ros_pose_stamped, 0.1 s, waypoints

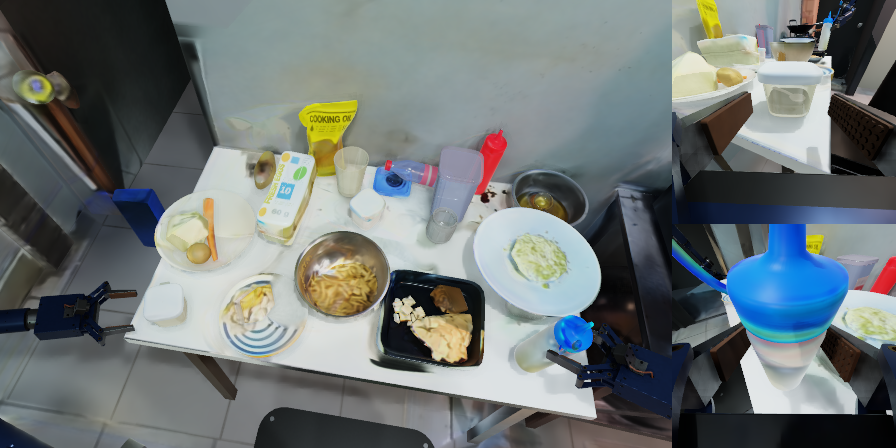R 348 -357 169, 46 81 -35, 86 -51 -5, 63. L 320 497 49, 34 -92 -20, -94 -35 -1, 73. Camera 17 -1 931, 56 9 -82, 16 -99 0
right_pose: {position: {x: 0.3478, y: -0.3573, z: 0.1692}, orientation: {x: -0.722, y: -0.393, z: -0.484, w: 0.299}}
right_gripper: {position: 0.0631}
left_pose: {position: {x: 0.3198, y: 0.4965, z: 0.0487}, orientation: {x: 0.635, y: -0.445, z: 0.521, w: 0.357}}
left_gripper: {position: 0.0733}

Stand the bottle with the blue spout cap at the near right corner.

right_pose: {position: {x: 0.3201, y: -0.4302, z: 0.1543}, orientation: {x: -0.768, y: -0.362, z: -0.479, w: 0.223}}
right_gripper: {position: 0.0579}
left_pose: {position: {x: 0.3199, y: 0.4968, z: 0.0486}, orientation: {x: 0.637, y: -0.445, z: 0.519, w: 0.356}}
left_gripper: {position: 0.0754}
